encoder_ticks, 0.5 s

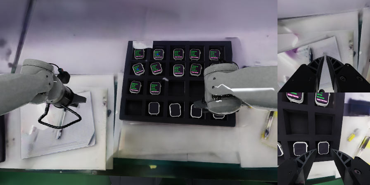R joints -8 -49 -30 -113 153 11 -69, 286 -151 47, 0 -15 -99, 2 -99 15, 42. L joints -23 -27 66 -105 -128 36 26, 309 345 41, -1 0 -100, -10 -100 0, 16. Camera 137 -2 846, 26 14 -96, 3 -99 -14
1958,1494,1708,764,3790,2177,1261,42,1790,1745,2799,850,591,2458,2344,16

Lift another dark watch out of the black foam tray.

1999,1500,1696,743,3818,2177,1252,43,1740,1769,2808,827,578,2488,2368,17
